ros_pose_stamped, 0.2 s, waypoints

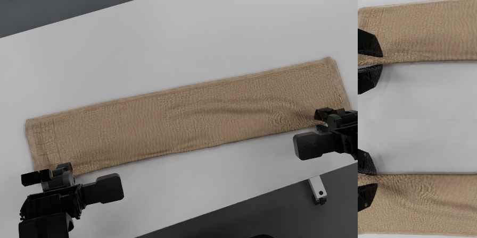R 393 -391 20, 46 -4 -89, 89 -8 46, 15. L 448 207 20, 45 -4 -89, -89 8 -45, 14. Camera 147 41 1084, 32 -10 -94, -31 -95 0
right_pose: {position: {x: 0.3931, y: -0.3914, z: 0.0200}, orientation: {x: 0.716, y: 0.657, z: 0.159, w: 0.173}}
right_gripper: {position: 0.0149}
left_pose: {position: {x: 0.4483, y: 0.2072, z: 0.0200}, orientation: {x: -0.656, y: 0.718, z: -0.172, w: 0.157}}
left_gripper: {position: 0.0139}

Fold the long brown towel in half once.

right_pose: {position: {x: 0.3913, y: -0.3917, z: 0.0169}, orientation: {x: 0.717, y: 0.658, z: 0.155, w: 0.171}}
right_gripper: {position: 0.0000}
left_pose: {position: {x: 0.4460, y: 0.2066, z: 0.0171}, orientation: {x: -0.657, y: 0.718, z: -0.170, w: 0.155}}
left_gripper: {position: 0.0000}
